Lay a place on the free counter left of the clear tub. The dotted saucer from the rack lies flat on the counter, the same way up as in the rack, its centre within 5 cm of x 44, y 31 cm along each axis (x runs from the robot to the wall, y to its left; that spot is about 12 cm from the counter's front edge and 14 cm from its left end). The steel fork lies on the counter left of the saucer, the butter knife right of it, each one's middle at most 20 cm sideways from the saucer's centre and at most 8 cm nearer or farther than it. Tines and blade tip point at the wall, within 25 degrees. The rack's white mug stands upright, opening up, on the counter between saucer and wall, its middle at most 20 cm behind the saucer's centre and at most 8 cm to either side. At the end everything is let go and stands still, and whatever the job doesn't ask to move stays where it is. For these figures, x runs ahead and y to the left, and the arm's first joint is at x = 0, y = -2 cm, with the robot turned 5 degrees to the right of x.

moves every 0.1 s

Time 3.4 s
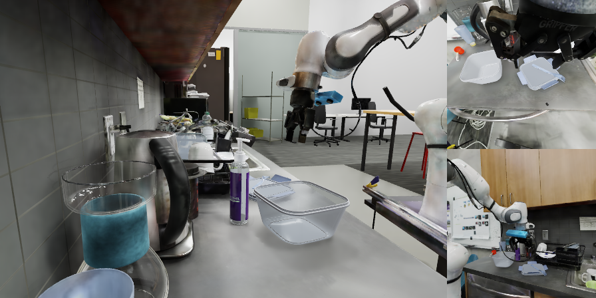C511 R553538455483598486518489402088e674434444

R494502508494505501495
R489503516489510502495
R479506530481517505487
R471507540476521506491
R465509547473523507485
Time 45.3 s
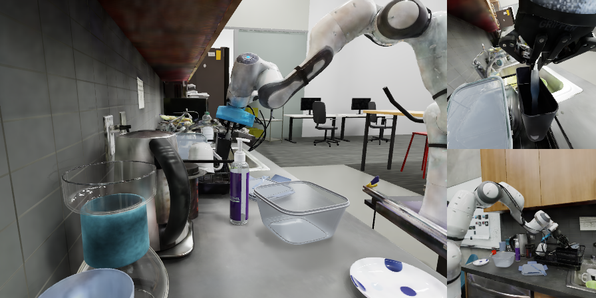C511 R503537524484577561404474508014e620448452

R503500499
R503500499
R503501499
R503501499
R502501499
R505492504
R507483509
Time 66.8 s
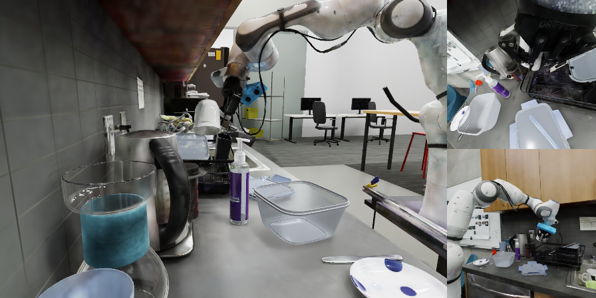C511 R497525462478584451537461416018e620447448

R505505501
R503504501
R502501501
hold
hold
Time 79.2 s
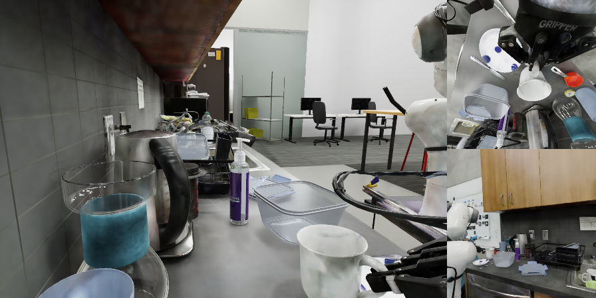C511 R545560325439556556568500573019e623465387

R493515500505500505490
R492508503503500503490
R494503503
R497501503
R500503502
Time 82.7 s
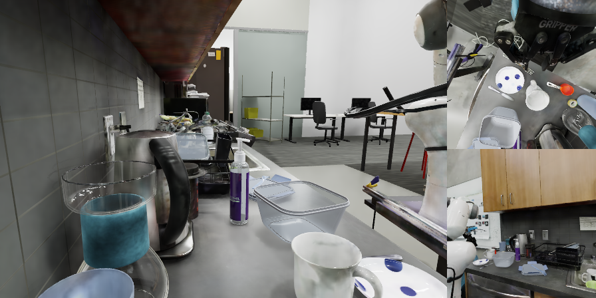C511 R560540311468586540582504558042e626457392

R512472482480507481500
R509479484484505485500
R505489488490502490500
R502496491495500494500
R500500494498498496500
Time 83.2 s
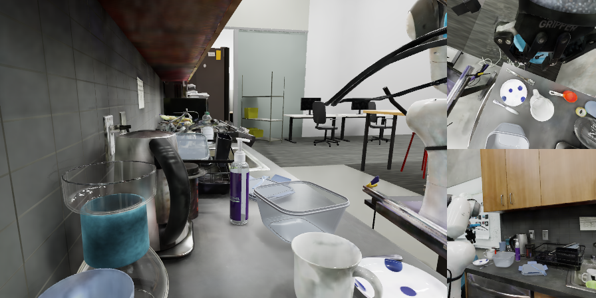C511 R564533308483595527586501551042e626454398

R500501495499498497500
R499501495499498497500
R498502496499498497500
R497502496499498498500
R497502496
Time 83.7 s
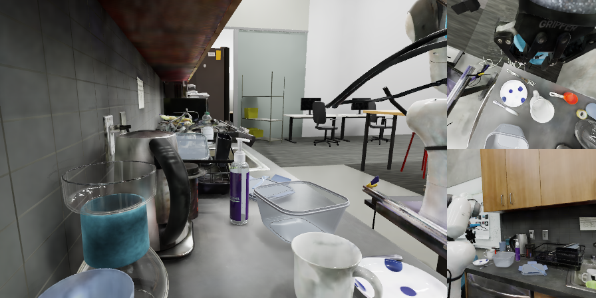C511 R564532307484595526585501552042e625454398

R498502497
R499501497
hold
hold
hold
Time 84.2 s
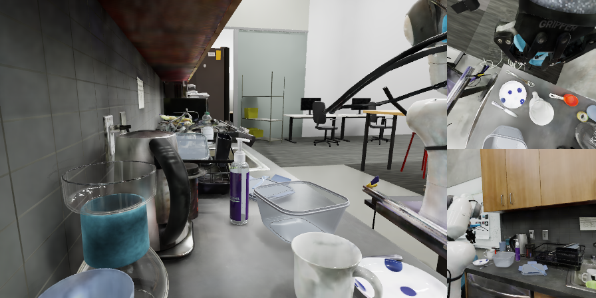C511 R564533306485596525585500553042e624455397

hold
hold
hold
hold
hold
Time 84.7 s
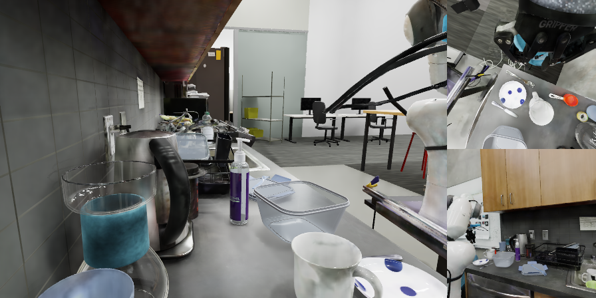C511 R564533306485596525585500553042e624455397

hold
hold
hold
hold
hold
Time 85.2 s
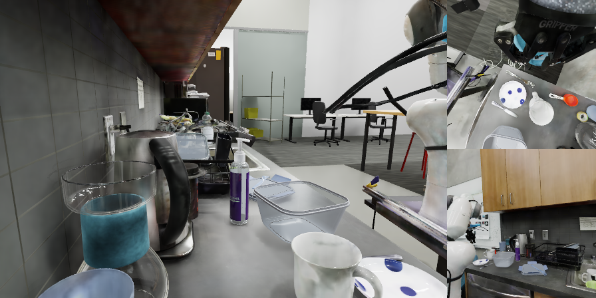C511 R564533306485596525585500553042e624455397

hold
hold
hold
hold
R500500502
R500500502
R500500502
done
